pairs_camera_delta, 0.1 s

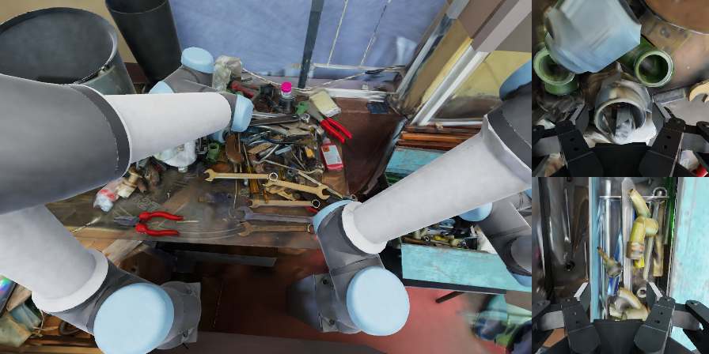R 607 156 763, -3 48 88, -7 87 -48, 60. L -236 -128 779, -24 55 80, 44 79 -42, 67. Camera 706, 3 -48 -88

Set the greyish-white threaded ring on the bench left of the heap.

R: position x=+0 y=+0 z=+0 rotation rx=+0.0 ry=+0.1 rz=+0.0 grip=-1 | L: position x=+0 y=+0 z=+0 rotation rx=+0.0 ry=-0.1 rz=-0.1 grip=-40
